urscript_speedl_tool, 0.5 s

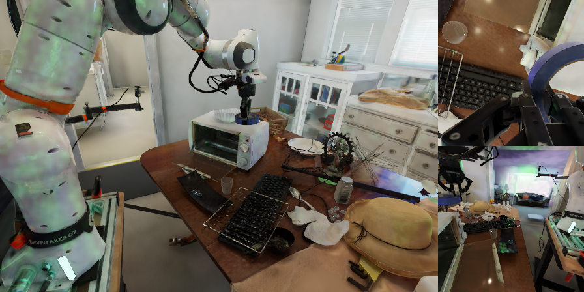R 117 321 893, 3 100 0, 28 -1 96, 17. Camera 593, 1 44 90, 100 -1 0

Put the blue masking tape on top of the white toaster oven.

speedl(in_tool([0.001, 0.010, 0.008, 0.01, 0.00, 0.00]), a=5)
rq_move(254)
